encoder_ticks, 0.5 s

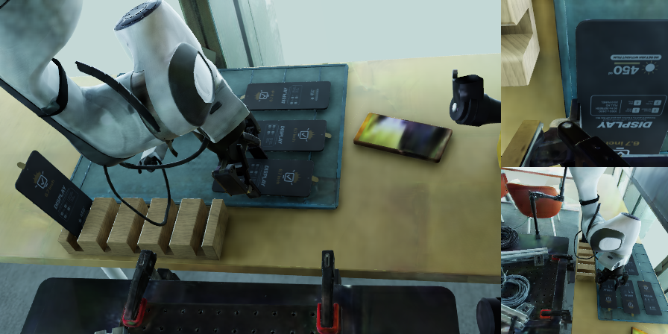R joints 34 40 -25 -125 1 160 103, 534 19 22, 1 -27 -96, 100 0 1, 72. Camera -4 -198 714, 61 25 -75, 17 -97 -19
2433,2505,1763,620,2060,3870,3224,72

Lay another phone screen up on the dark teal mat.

2448,2534,1743,634,2044,3868,3230,32
